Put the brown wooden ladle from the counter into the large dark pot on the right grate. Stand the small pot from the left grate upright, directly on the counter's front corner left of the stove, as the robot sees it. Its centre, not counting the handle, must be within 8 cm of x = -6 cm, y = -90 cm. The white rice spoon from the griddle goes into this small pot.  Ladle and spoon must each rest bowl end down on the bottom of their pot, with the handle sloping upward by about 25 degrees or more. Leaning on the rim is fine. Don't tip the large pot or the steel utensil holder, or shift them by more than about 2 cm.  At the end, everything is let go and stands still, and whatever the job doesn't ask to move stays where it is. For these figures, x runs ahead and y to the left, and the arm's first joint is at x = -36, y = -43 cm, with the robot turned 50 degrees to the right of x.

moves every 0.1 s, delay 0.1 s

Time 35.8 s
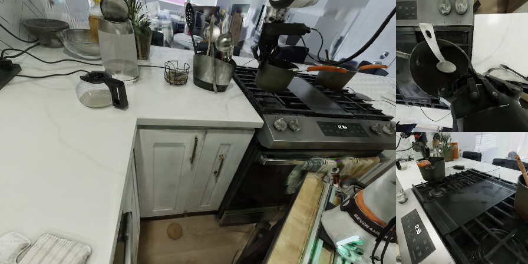C539 R579557445512599501402512486004e624474337

R500499498
R500499498
R500499498
R500499498
R500499498
R500500498
R496500489500498501497
R491501481500497501497
R479503462500492501497
R470505446500488501497
R459506436500485501497
R453506433501484501497
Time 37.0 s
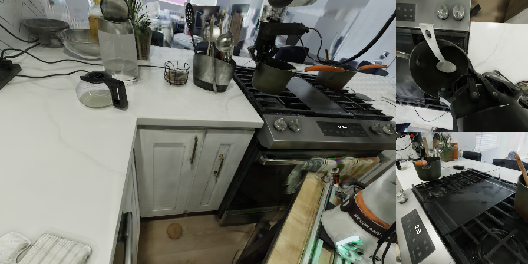C539 R574556439512599501403512480004e624472334

R449507436502482501497
R448507441502482501497
R447508447503481501497
R447508452503480501497
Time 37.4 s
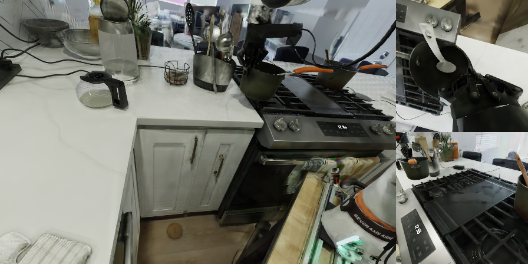C539 R555557417511599502409511461004e625470326

R454511462502480501497
R461513470502481501497
R475525483502486501497
R484537492502491501497
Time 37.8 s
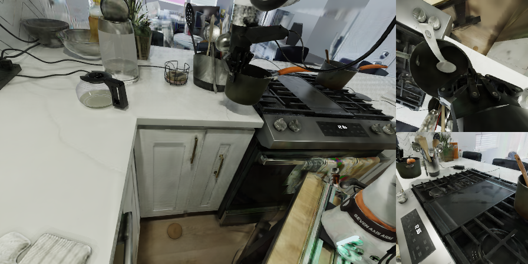C539 R540559403510599504418510444004e623470323

R493541500502495500497
R498541503502497500497
R499532505503498500497
R499523505503498500497
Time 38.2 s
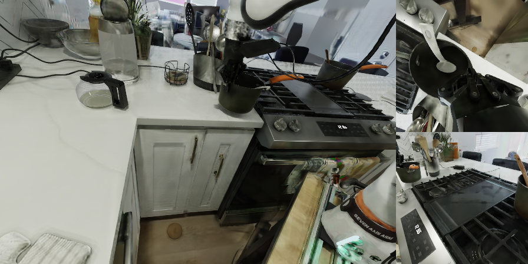C539 R537568401509600504421509440004e621471324

R500516505503498500497
R500513505503499500497
R500510505503499500529
R500509505503499500529
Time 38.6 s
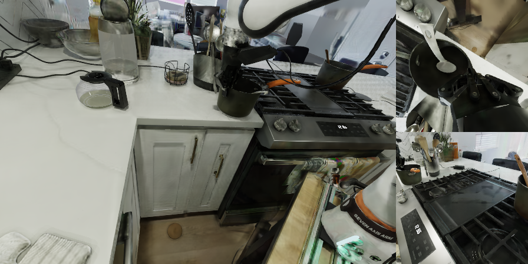C539 R537572401509600504421509440005e620471325

R500510505503499500526
R501510504503499500518
R501510503503499500509
R501510501
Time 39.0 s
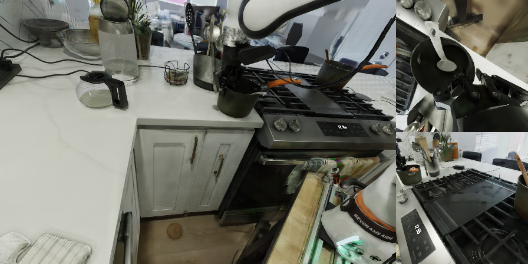C539 R537572402509599506421510439032e620471325

R502509500
R501506500
R501503500
hold
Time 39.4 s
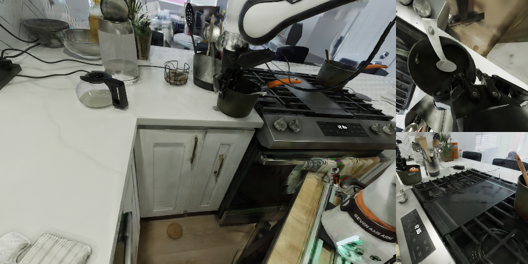C539 R537575402509599507422511438033e620471325

hold
hold
hold
R499490500
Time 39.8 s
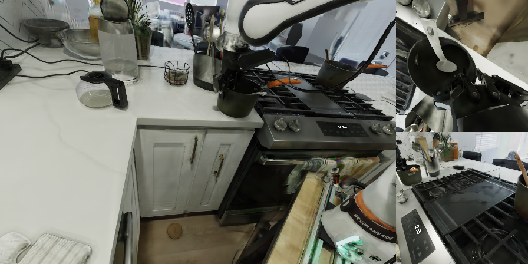C539 R537575402509599507422511439033e620471325

R498480499
R496459497499500500514
R496439494499500499514
R496430489499500499520
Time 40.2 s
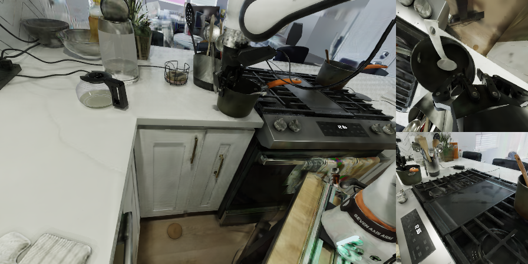C539 R537572402508599508422511439036e621471325

R496429485498500500512
R497444484498500500513
R497459485497500500506
R497477488496500500500
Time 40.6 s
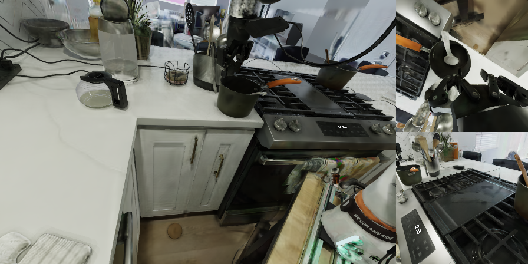C539 R536553401509599510422513439057e624469320

R497489490496500500500
R497495491496500500500
R497497491496500500500
R497497491496500500500
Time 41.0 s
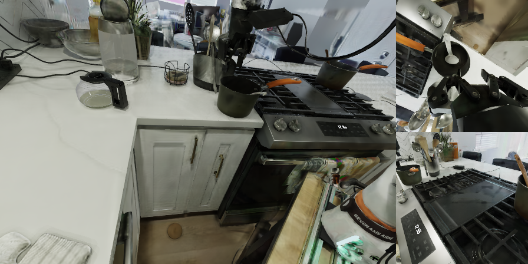C539 R536548400509599510422513439060e625469319

R497497491496500500500
R496497493496500500500
R497497496
R498499500
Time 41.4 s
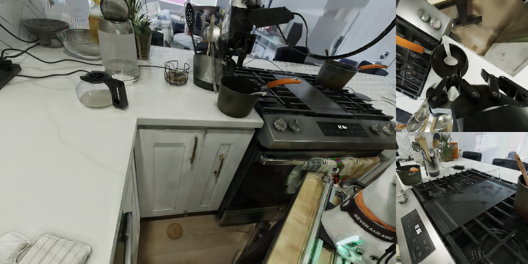C539 R536547397509599508422512439060e625469319

R498501502
R499502503
R499502502
hold
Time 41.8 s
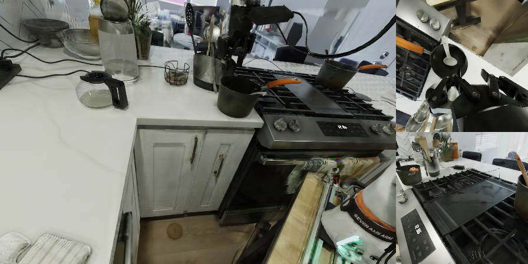C539 R535547398509599507421511440060e624469320

hold
hold
hold
hold
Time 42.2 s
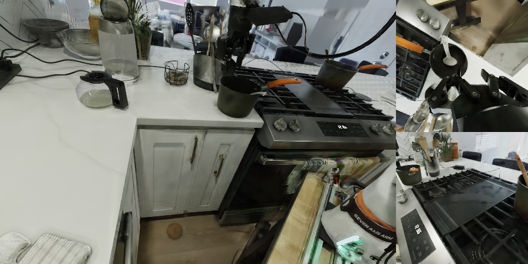C539 R535547398509599506422511439060e624469320

hold
hold
hold
hold
